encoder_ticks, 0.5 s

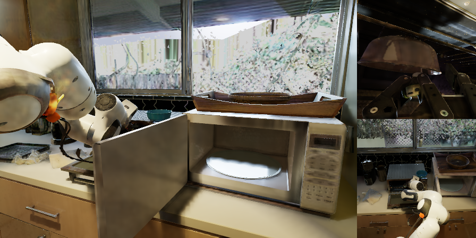R joints 118 -41 -112 -119 -26 185 -29, 748 77 183, 72 43 -54, -56 82 -10, 33. Camera 35 -596 426, 86 48 -18, 49 -87 -1
3391,1583,771,694,1751,4158,1718,33

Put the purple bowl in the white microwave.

3391,1582,772,696,1751,4157,1718,0
